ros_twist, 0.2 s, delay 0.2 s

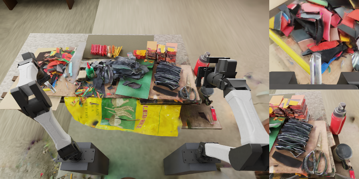R 336 -343 219, 74 0 -68, -1 -100 -1, 74. L 415 591 73, 29 32 -90, 75 -66 1, 23. Camera -119 29 879, 53 0 -85, 0 -100 1

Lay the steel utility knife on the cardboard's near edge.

right_twist: {linear: {x: 0.000, y: 0.000, z: 0.000}, angular: {x: 0.00, y: 0.00, z: 0.00}}
right_gripper: {position: 0.074}
left_twist: {linear: {x: -0.064, y: 0.063, z: -0.013}, angular: {x: 0.03, y: -0.01, z: 0.70}}
left_gripper: {position: 0.000}
